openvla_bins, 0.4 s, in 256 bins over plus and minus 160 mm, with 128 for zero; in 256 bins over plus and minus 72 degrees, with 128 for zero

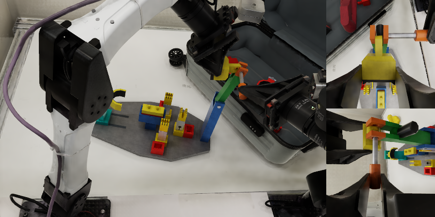R 174 -34 609, -50 -55 67, 22 67 71, 16. L 125 -103 652, 68 54 49, -12 75 -66, 46. Camera 710, 13 -64 -76

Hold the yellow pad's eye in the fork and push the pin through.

128 128 128 128 128 128 0 127 127 129 128 128 128 4
